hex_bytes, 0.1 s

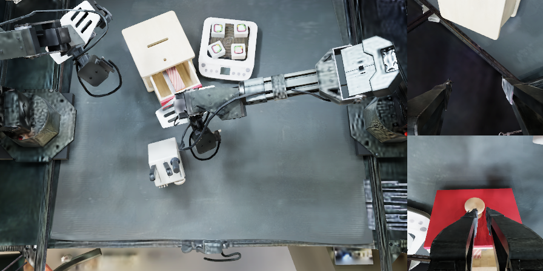R -61 887 313, -15 95 28, -90 -2 -43, 7. L -237 716 444, 31 76 58, -73 58 -37, 52. Camera 964, -1 97 25, 100 1 0

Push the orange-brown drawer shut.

7797FF82F800800800E40800800800800800800317
